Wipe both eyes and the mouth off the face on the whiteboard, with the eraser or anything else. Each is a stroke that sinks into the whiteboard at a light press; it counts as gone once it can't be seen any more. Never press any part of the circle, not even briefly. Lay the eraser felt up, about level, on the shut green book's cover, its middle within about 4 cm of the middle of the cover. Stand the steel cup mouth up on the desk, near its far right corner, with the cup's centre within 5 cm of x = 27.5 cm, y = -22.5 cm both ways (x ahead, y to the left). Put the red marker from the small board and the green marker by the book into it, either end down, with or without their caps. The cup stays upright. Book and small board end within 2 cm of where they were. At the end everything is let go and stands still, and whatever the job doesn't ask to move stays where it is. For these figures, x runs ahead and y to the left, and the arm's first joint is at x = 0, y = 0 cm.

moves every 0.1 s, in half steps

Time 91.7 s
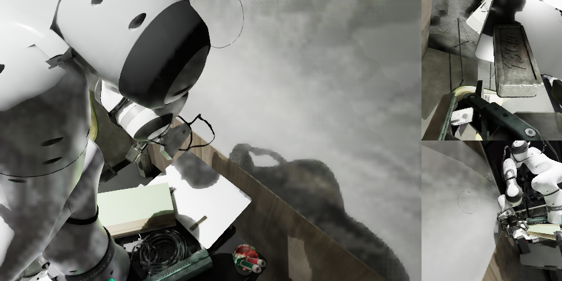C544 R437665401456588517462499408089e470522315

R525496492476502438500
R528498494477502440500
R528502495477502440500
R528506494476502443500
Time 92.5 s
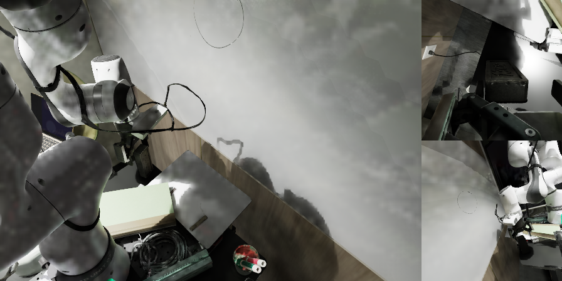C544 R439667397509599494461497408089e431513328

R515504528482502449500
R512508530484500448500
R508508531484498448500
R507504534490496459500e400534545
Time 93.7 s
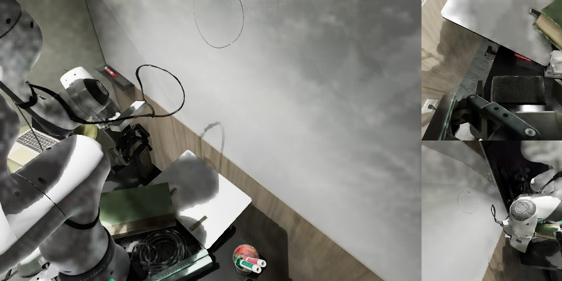C544 R443672398550583477461499408089e401524341

R485486523
R488492513
R491496504
R494498496
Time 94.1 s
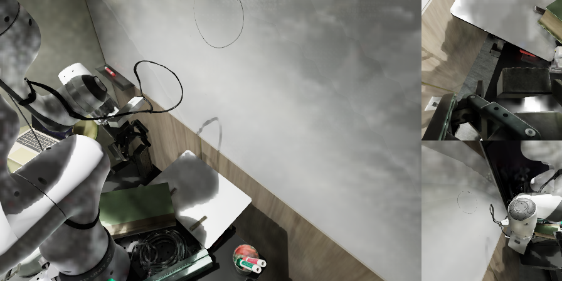C544 R442671401551583478461500408089e401524341

R495500493
R498500494
R498500494
R498500494
R498500494
R498500494
R500502496
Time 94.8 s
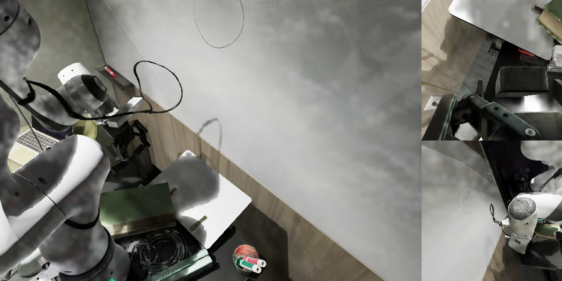C544 R441671400550584478460499408089e401524341

hold
hold
hold
hold
hold
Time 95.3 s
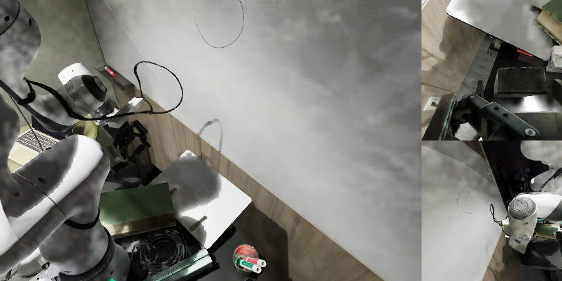C544 R441671400550584478460499408089e401524341

R501500502500498500460
R501500502500498500460
R501500502500498500460
R501500502500498500460
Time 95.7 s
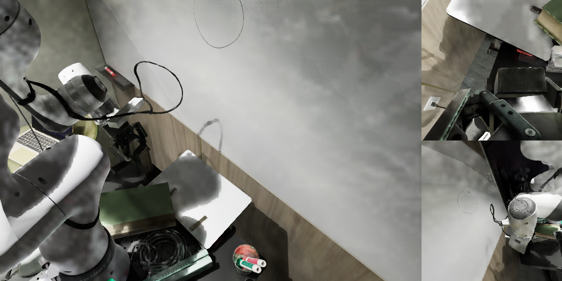C544 R441671400550584478460499408063e401524341

R501500502500498500460
R501500502500498500460
R501500502500498500460
R501500502500498500460
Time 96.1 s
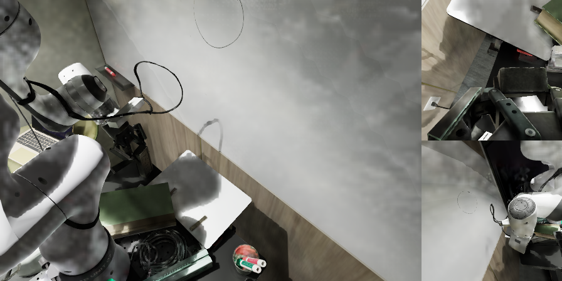C544 R441671400550584478460499408050e401523341

R501500502500498500460
hold
hold
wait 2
R504464500500496506490
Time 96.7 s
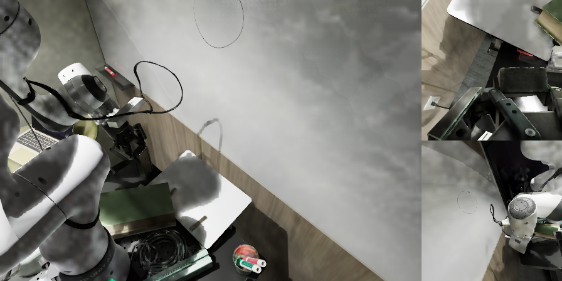C544 R441671400550584478461499408050e403523340

R506426498501490513490
R508420493498484527490
R505428479494478541490
R503448469494476552490e705444416
